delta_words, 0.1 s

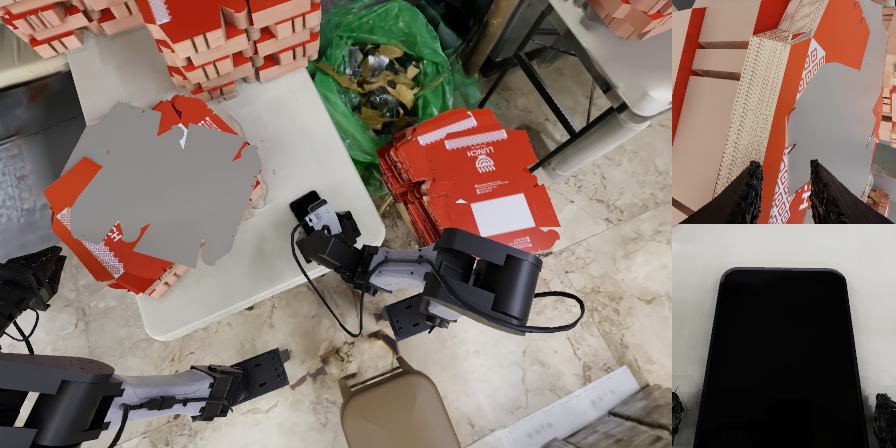R -40 814 223, -39 66 64, 85 0 52, 93. L -541 679 127, 13 57 81, 19 -82 54, 26. Camera 984, 0 96 27, 100 0 0

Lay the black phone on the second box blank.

R left 1 down 2 near 1 tipaway 0 open 1 L up 32 near 26 tipnear 1 cw 1 tipright 1 open 1
